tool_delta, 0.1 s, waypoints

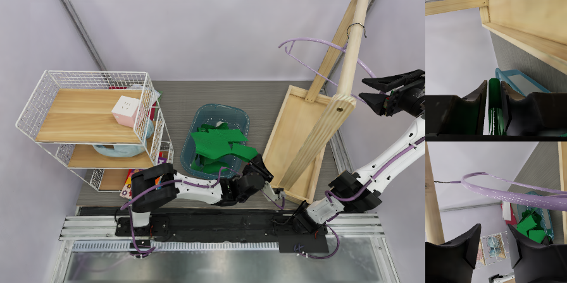R 419 489 452, -30 32 90, 24 94 -25, 43. L 162 811 391, 61 34 72, -25 94 -23, 19. Camera 955, -2 86 50, 100 2 0

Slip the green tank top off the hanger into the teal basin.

R500500500500501501501 L493516488516493509481
